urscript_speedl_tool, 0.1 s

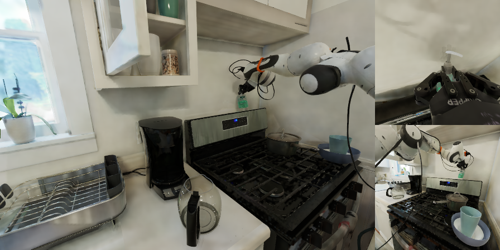R 420 41 1209, -28 59 76, 95 7 30, 26. Camera 453, -1 22 97, 100 4 0

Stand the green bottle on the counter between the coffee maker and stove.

speedl(in_tool([-0.004, 0.000, -0.027, 0.00, 0.00, 0.00]), a=5)
rq_move(254)
